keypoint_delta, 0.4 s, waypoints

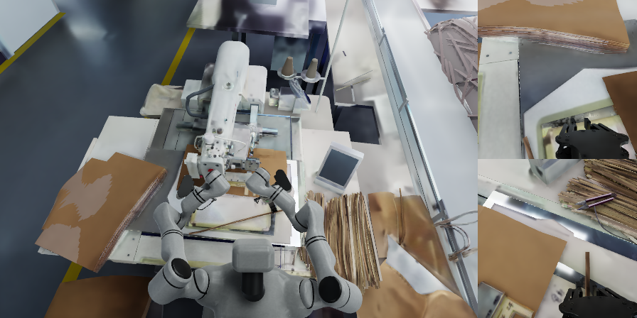R 172 1166 533, 26 96 10, 35 0 -94, 20. L -200 1156 531, -40 91 11, 25 -1 97, 21. Camera 1201, 1 82 57, 100 -1 0

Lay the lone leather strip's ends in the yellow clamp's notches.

R507501495502501499497501488 L503504501498502484509502491
